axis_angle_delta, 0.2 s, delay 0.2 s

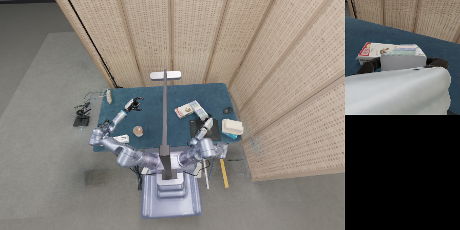R 389 -326 151, 90 37 -25, 40 -91 8, 65, tips 1 88 127, -9 141 145, -18 87 88, -34 86 78, -51 86 70. L 452 201 300, -13 -98 17, 99 -14 -4, 94, tips -8 76 134, 0 155 141, 15 85 91, 30 85 78, 46 87 67. Camera -184 -21 1300, 46 -2 -89, -5 -100 0

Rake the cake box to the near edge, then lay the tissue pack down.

right position: -0.4 4.9 -0.1; rotation: 0.00 0.01 1.00 11.9; gripper: 2.1; thumb: 0.0 0.0 0.0; index: 0.0 0.0 0.0
left position: 0.0 0.0 0.0; gripper: 9.9; thumb: 0.0 0.1 0.0; index: 0.0 -0.1 0.0
